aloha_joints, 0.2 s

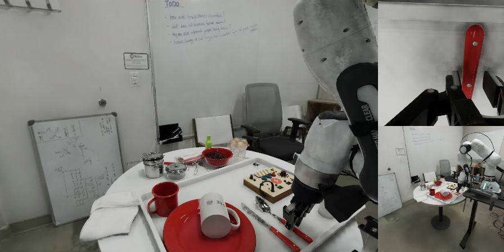R joints 21 54 -21 -149 -28 214 35, 374 15 25, 18 0 -98, 0 100 0, 28. Camera 127 485 445, 85 -46 -26, -48 -87 -3
[0.371, 0.937, -0.369, -2.592, -0.490, 3.733, 0.619, 0.33]

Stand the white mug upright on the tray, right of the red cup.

[0.306, 0.767, -0.355, -2.635, -0.615, 3.599, 0.667, 0.33]
